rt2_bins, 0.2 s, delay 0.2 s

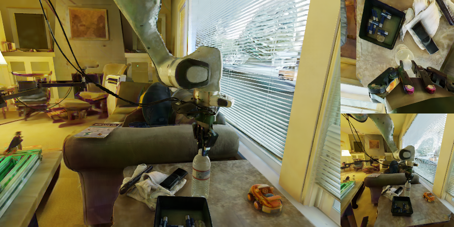R 631 98 202, -1 -3 -100, -10 99 -3, 28. Camera 357 -470 516, 25 93 -28, 97 -25 2

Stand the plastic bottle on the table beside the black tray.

0 128 128 126 127 127 128 254
